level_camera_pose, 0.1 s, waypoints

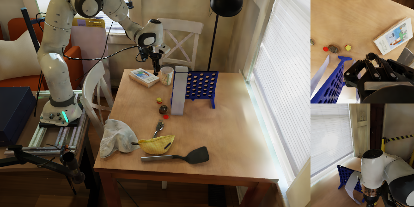R 1 861 1308, 1 100 2, -22 -2 98, 31. Camera 1009, 0 65 76, 100 0 0
R500715577501600502478498598031

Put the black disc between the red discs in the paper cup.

R513713590500600500474500596012
